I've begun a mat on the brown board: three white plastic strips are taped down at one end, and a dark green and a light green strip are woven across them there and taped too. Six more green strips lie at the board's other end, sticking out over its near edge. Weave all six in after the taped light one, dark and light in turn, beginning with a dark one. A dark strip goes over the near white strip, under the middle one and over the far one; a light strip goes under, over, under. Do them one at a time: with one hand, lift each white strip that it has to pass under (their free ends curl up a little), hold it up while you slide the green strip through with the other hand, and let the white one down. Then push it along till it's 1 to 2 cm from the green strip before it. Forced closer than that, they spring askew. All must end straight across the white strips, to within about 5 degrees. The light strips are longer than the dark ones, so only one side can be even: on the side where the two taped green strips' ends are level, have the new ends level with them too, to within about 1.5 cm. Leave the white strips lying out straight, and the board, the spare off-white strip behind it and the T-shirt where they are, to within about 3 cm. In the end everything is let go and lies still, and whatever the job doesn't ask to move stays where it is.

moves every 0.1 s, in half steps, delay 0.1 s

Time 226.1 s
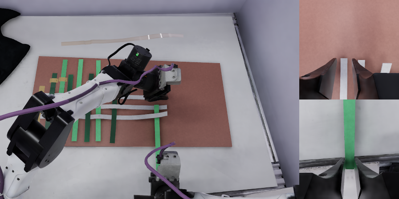C566 R528704262499589545600500502015 L537697341586551503504500400031

L500556504494502503500
L500552504494502503500
L500550504
L500544504
L500538504
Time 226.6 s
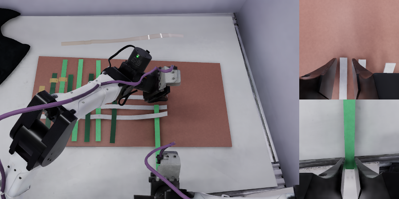C566 R528704262499589545600500502015 L537700341586551502504499400031

L500536504
L500536504
L500534502
L500522500
L502506500
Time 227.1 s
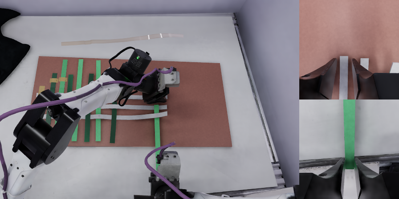C566 R528704262499589545600500502015 L537704342585553502504497400031

L504494498
L504496496
L504496496
L504496496
L502496496
L502498496
hold
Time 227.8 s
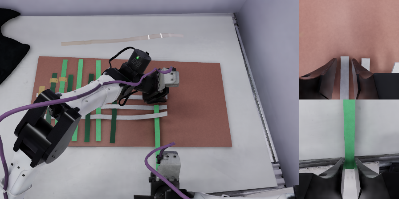C566 R528704262499589545600500502015 L537704342585552501503497400031

hold
hold
L500500498500500500477
L500500498500500500477
L500500498500500500484
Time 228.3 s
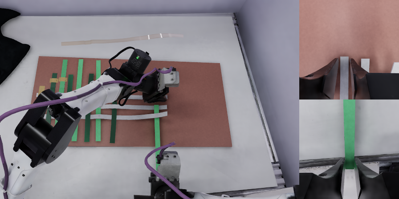C566 R528704262499590545600500502015 L537704342586552501503497400019

L500502498500498500495
L500500498500500500495
L500500498500498500495
L498496498501498494490
L498490500499498488490
L494478499501500476490
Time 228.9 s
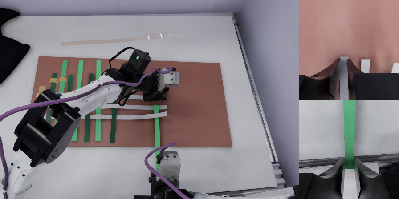C566 R528704262499590544600500502015 L537704342586551501503497400014

L492466499502500466490
L488452499503498460490
L484438500499498456490
L480428500497498453490
L478422499498500451490
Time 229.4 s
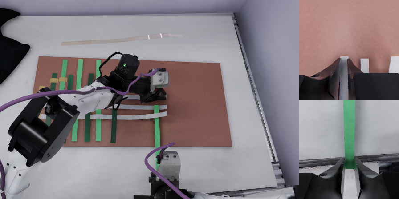C566 R528704262499590544600500502015 L536702342595532502502499400014

L480424500499500458490
L484424498500500462490
L494434499501500472490
L498450500502500482490
L496466500499500492490
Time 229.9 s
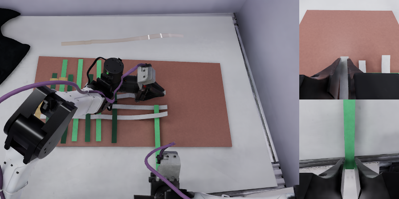C566 R528704262499590544600500502015 L533694342599511502502498400014

L494480501
L492486503
L494486503
L494488501
L496486502
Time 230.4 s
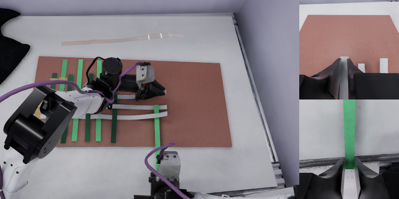C566 R528704262499590544600500502015 L533693342600509501501497400014

L496486502500498498504
L500486500
L502488500500498498490
L502494500
hold
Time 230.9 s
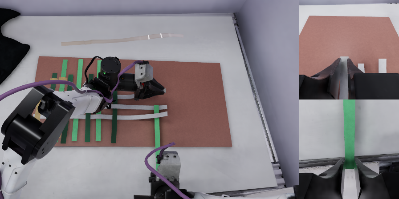C566 R528704262499590544600500502015 L532691342600508502502497400014

L502502500500498500504
hold
L502502500500500502490
hold
hold
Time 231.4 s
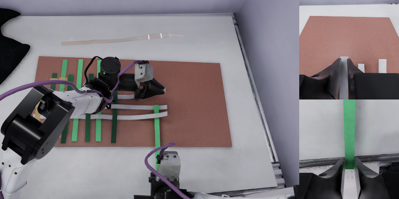C566 R528704262499590544600500502015 L532691342600508502503497400014

hold
hold
R499500510 L500500502500500500504
R498500520
R497502544 L502498500502500500490
R492502566502498500500
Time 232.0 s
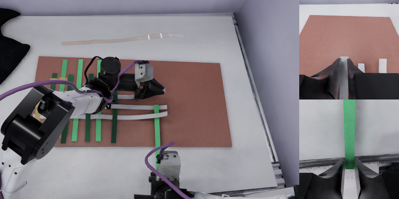C566 R529704263499590544600500502015 L532691342600509503503496400014

R488504583
R484504591504492500500
R482506590504490500500
R480508588504488500500
R474504571504486500500 L504504502501500506490
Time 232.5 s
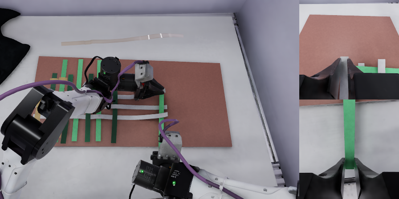C566 R530705278502589545600499497015 L532691342600509503503496400014

R471498559506486505500 L506512503501500512490
R472496537506488505500 L512524503499500524490
R475496523504490504500 L518534504500500534490
R480498516502494504500 L518538504502500536490
R482498514 L513540506502498534490
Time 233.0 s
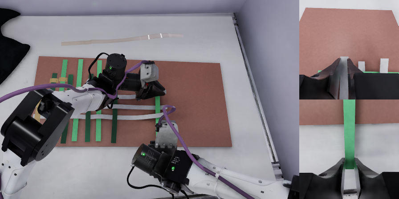C566 R529705284501589546600498502015 L534694342598519501502496400014

R484498514 L501534506501496524518
R484498514 L498526504500498516518
R484500512 L495516506501498508516
R489500509 L499508506
R494500503 L497496508
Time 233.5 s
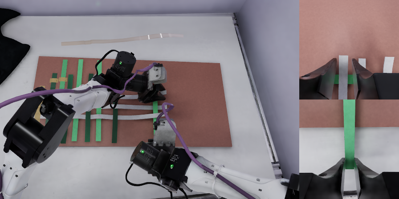C566 R527705286499589546600500503015 L535698342595532501503495400031

L495488507
L479476506
L468464502
R493500507 L442456499504500500500
R484500514 L418462497502500504500
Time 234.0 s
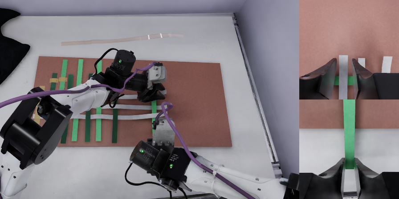C566 R526705286498589546600500503015 L533695342595532502503497400031

R484500516 L424482493
R473502525 L419498487495504506500
R464502532 L416510476493506507500
R455504539 L409516467491508509500
R449504542498500500500 L402508473493508507500
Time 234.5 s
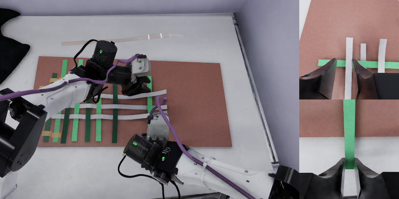C566 R521705291499589546600500503015 L519688343594534506506500400031

R449504542 L402500475493508505500
R447502544 L401502470493508505500
R465502528 L429512468491508505500
R465504522 L430514464489510505500
R464504518498500500500 L428514464489510505500
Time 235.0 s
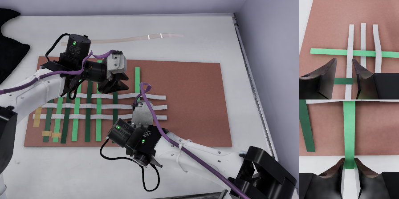C566 R511706299499589546600501502015 L502684343592538507507502400031

R453504523 L412514462489510505500
R468506514 L427512467490508503500
R475506507496500496500 L427510465490508503500
R477506507496502496500 L428510460488510503500
R467504510 L418508458488510503500
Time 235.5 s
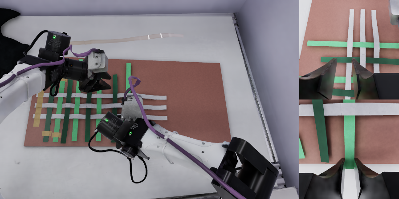C566 R503706303497589545600502503015 L488683342590543507507502400031

R470506517 L405500465488508503500
R480506518496500496500 L407492467490508501500
R484504518496500496500 L419486469492508499500
R483504522 L425484465492508497500
R485504524496498496500 L434486464491508495500
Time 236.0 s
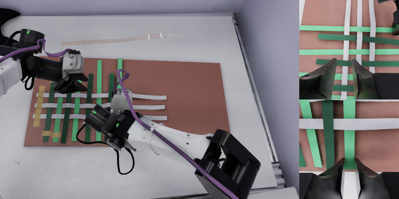C566 R495706308497589545600502503015 L470682340587549506507501400031

R492506521497498494500 L447486470493508493500
R494506513497498494500 L461488471491508493500
R493504509497498494500 L471492473491506493500
R495504493496500496500 L487496476489506491500
R500504482 L494502481489504491500
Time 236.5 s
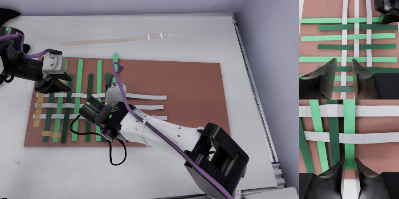C566 R492706313497589545600502503015 L460679338586551505504503400031

R505506474 L502504486489502491500
R511506473 L505506489489500489500
R512506469 L505506491487500488500
R512506463 L505506491487500488500
R516506462496502496500 L505506493489500491500
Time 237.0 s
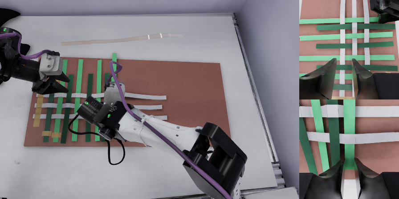C566 R491706313497589545600502503015 L459679336586551504503502400031

R520506462496504496500 L504508496491500493500
R520502466498504496500 L502510498493500495500
R519498472 L502508500
R517494476
R517492478
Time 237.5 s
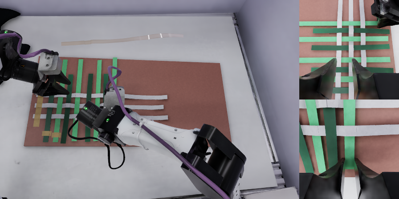C566 R491708310498590544600501503015 L459680335588547501503497400031

R516490480
R516490480
R514490483
R511492493
R508498501
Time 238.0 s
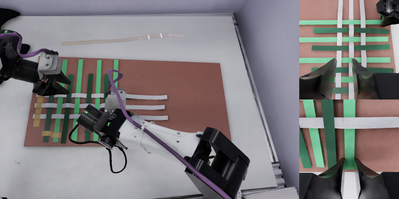C566 R492707307498590543600501503015 L459680335588547501503497400031

R508502503
R506504503
R504502502
hold
hold
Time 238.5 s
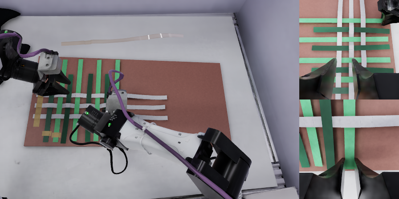C566 R493707307500590544600500502015 L459680335588547501503497400031

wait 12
R498500500
R496500500
R493500495
R491500495
R491500493
R489500493
R491502493
R491500493
R491500495
R491500495
R491500495
R491500495
R492500499
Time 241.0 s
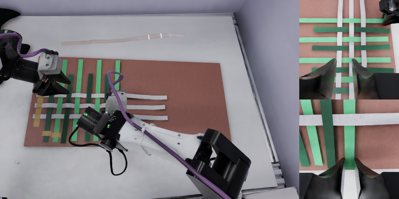C566 R493707306500590544600499502015 L459680336588547501503498400031

R494502501
R496504502
R498506502
R498506500
R500504500
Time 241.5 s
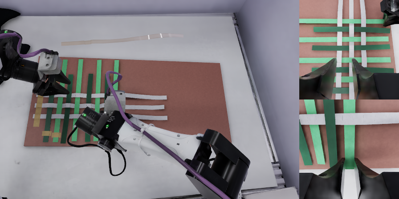C566 R492706306499590544600500502015 L459680336588547501503498400031

hold
hold
hold
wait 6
R500500500500498500514 L494490499500498500500
R500500500500498500512 L486482500500496500500
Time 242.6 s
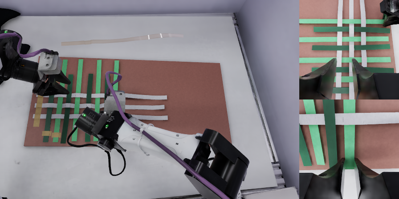C566 R492707306500590544600500502016 L459680336588547501503498400031

R500500500500498500509 L458478499500486500500
L428478498500478500500
L426478496500478500500
R500498500 L421490487498476500500
R500494500 L426506481496478500500
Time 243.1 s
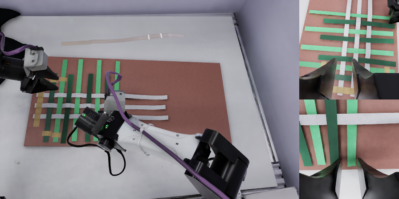C566 R492707306499590544600500502026 L450677338587547511513500401031

R502492500 L420518479494476499500
R500482500 L421516485498478500500
R500470500 L433512488502480500500
R490460503498498500500 L463504492504490500500
R479450508496498500500 L483500490
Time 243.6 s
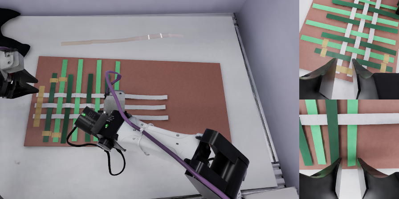C566 R492706306499590544600500502026 L435680336585547523528496404031

R456454513492494499500 L497496494
R444466514488492497500 L499496494
R440492511483490492500 L499496492
R451508504481488490500 L499496492
R462510498481488490500 L499496492
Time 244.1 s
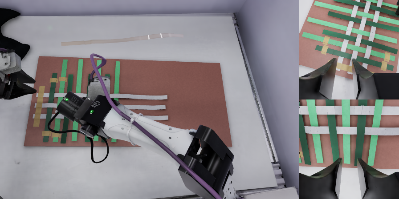C566 R479697312495589544600504505026 L434680336585547524529497404031

R472512495483490490500 L498498496
R477512493485492492500
R483516492487494492500
R493516489489494493500
R499518488491496495500
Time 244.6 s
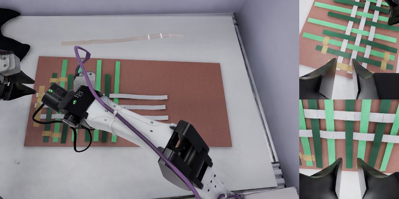C566 R471698314495592540600502509026 L434680335585547524529498404031

R499518488491496495500
R497520490492496497500
R495522489492496497500
R499522490492498497500
R497522490494498499500
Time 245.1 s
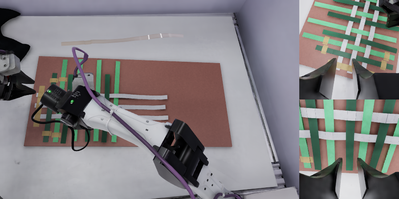C566 R471701314496592538600500510026 L434680335585547524529498404031

R497518490
R497514492
R499514490
R501516488494498497500
R501516488494498497500
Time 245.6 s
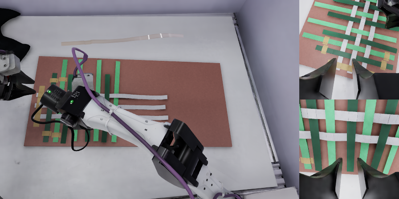C566 R470701314496592538600501510026 L434680335585547524529498404031

R501516488494498497500
R501514488494498497500
R503512490
R505508494
R504504496
R504502498
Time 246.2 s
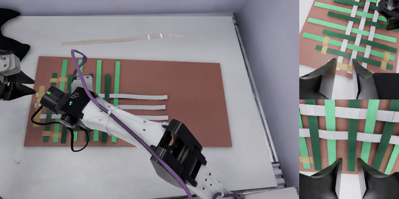C566 R470703313496593536599500511026 L434680335585547524529498404031

R504502498
R504502498
R504502498
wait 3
R505502493
R504502486500502500500
R504502482
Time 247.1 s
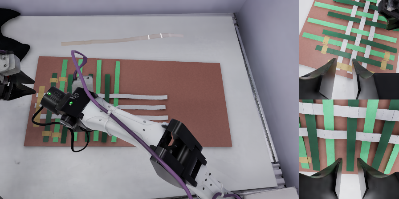C566 R471704312497594535599499511026 L434680335585547524529498404031

R496492483504506504500
R491484487505508509500
R487476490507510511500
R487472494507508511500
R486472496505508511500
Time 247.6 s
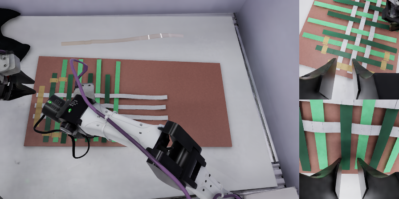C566 R473708309501594534599495511026 L434680335585547524529498404031

R486472496505506511500
R488472497505506511500
R488472497503506510500
R488472497503504510500
R488472499503504510500
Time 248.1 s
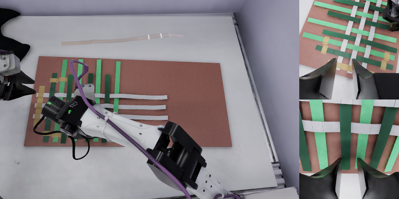C566 R473708308501594534599496509026 L434680335585547524529498404031

R490474501503502508500
R491474507503502508500
R493482507503502506500
R495492507
R497500506
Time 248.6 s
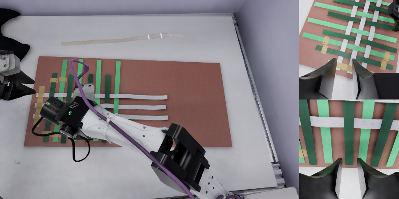C566 R472704307498594535600499508026 L434680335585547524529498404031

R500502504
R502502504
R502502504
R502502504
R502502502
hold
R500506502
R500510502
R500516500
R502522500
R504526498
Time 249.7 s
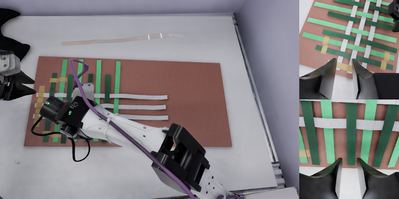C566 R471704308496593536600501508026 L434680335585547524529498404031

R506528499
R506526499
R506524499
R506522497
R508520497
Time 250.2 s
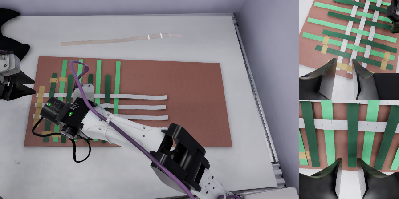C566 R470706308496593536600502508026 L434680335585547524529498404031

R508518497
R508520497
R508518497
R504514496
R504512498
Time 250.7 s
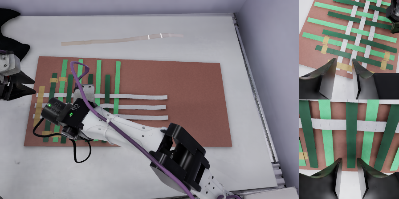C566 R471707308496593536600501508026 L434680335585547524529498404031

R502510500
R504510500
R502510500
R502510498
R502506500
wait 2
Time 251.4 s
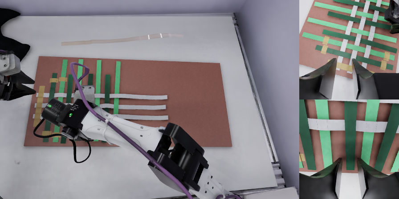C566 R471708307497593536600500508026 L434680335585547524529498404031

hold
R500498500500500500483
R500498500500500500483
R500498500500500500488
R500498500500500500494
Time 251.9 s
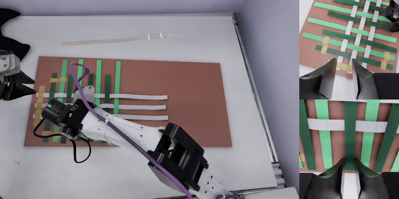C566 R471708307497593536600500508015 L434680335585547524529498404031

R500498500500500500494
R500498500500500500495
R500498500500500500504
hold
R500498500500498500490
